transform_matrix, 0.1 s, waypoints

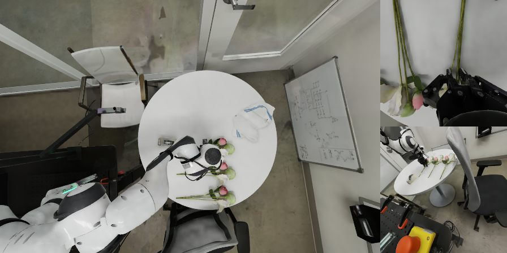R 706 207 18, 0 0 -100, -1 100 0, 32. Camera 622 292 961, 0 7 -100, 100 -8 0
matrix: -1.000 -0.010 -0.001 0.706 -0.010 1.000 0.003 0.207 0.001 0.003 -1.000 0.018; gripper: 0.032

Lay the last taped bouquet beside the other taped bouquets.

matrix: -1.000 -0.017 -0.008 0.705 -0.017 1.000 0.000 0.206 0.008 0.001 -1.000 0.020; gripper: 0.061
